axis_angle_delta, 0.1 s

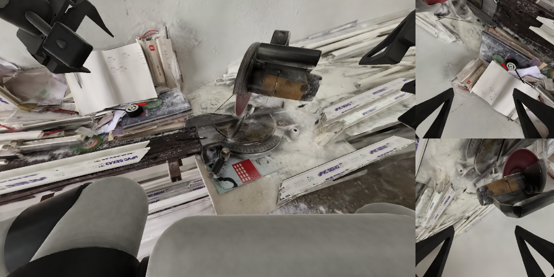R 326 -247 354, 78 1 -63, 30 87 39, 89. L 427 296 363, 65 -27 -71, -43 65 -63, 89. Base. Camera 63 61 468, 70 0 -72, -1 -100 -1

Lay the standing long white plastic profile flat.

left position: 2.6 1.3 -0.9; rotation: -0.70 0.67 0.25 5.5
